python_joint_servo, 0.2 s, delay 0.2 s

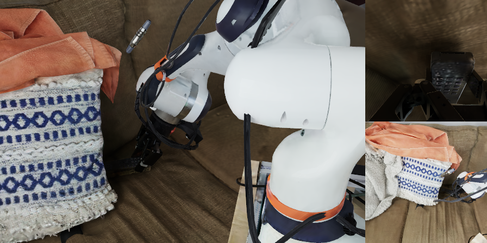R joints -81 93 31 -68 -7 152 -102, 499 438 168, -23 45 -87, -88 -47 -1, 50. Camera -668 27 1193, 79 19 -58, 24 -97 0
arm.servo_j([-1.411, 1.617, 0.547, -1.195, -0.114, 2.653, -1.786])
arm.gripper.move(0.050)

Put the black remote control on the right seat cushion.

arm.servo_j([-1.579, 1.453, 0.518, -1.616, 0.053, 3.068, -1.596])
arm.gripper.move(0.011)
